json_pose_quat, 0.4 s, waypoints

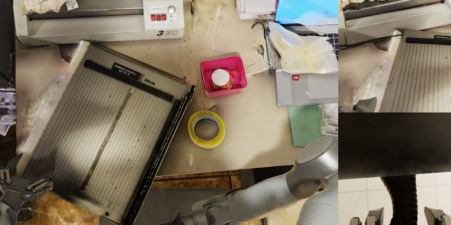R 83 145 70, -23 97 3, 6 -1 100, 50. L 294 328 178, 79 -22 -58, -27 -96 0, 89. Camera 113 -1 1287, 26 0 -96, -1 -100 0
{"right": {"position": [0.083, 0.145, 0.070], "rotation": [0.102, 0.062, -0.695, -0.709], "gripper": 0.050}, "left": {"position": [0.294, 0.328, 0.178], "rotation": [0.061, 0.879, -0.121, 0.457], "gripper": 0.089}}

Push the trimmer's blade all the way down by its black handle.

{"right": {"position": [0.078, 0.146, 0.045], "rotation": [0.087, 0.087, -0.698, -0.705]}}
